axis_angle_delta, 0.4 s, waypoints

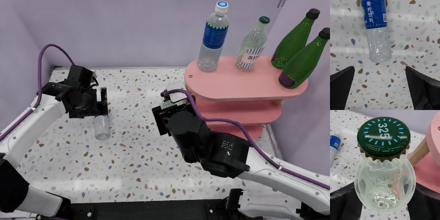R 244 -75 334, 93 25 -27, 29 -95 14, 59. L 342 214 170, 48 1 -88, 7 -100 3, 86. Camera -84 -36 838, 55 -3 -84, -4 -100 2

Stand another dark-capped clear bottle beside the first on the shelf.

right position: -3.9 -11.2 9.8; rotation: 0.41 -0.34 -0.85 11.9; gripper: 1.8
left position: 2.1 0.3 -3.0; rotation: 0.37 -0.04 0.93 5.2; gripper: 8.6
